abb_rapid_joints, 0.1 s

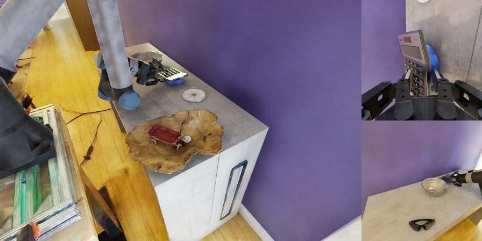R joints -168 -33 126 -242 -101 96, 560 212 46, 86 0 -51, -51 0 -86, 33. Camera 212 -523 443, 38 65 -65, 84 -54 -5
MoveAbsJ [-167.8,-32.7,126.2,-242.0,-100.5,96.2], vmax, fine, tool0;
g_MoveTo 33.5;

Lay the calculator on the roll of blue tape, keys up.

MoveAbsJ [-167.5,-32.3,127.3,-243.4,-100.8,96.4], vmax, fine, tool0;
g_MoveTo 33.2;
